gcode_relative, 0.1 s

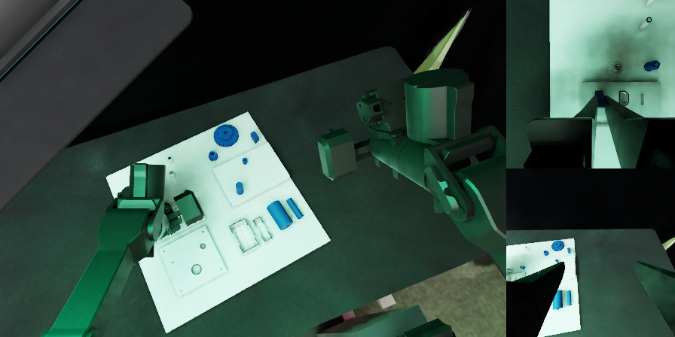R 352 -261 286, 77 -3 -64, -3 -100 1, 86. L 407 115 44, 34 4 -94, 12 -99 0, 7. Camera 131 -8 757, 41 -14 -90, -36 -93 -2

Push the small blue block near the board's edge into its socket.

T1 G91 G1 X0.0 Y0.0 Z0.0 A0.0 B0.0 C0.0 S86.0
T2 G91 G1 X0.2 Y-0.4 Z-2.3 A0.0 B0.0 C0.0 S0.0
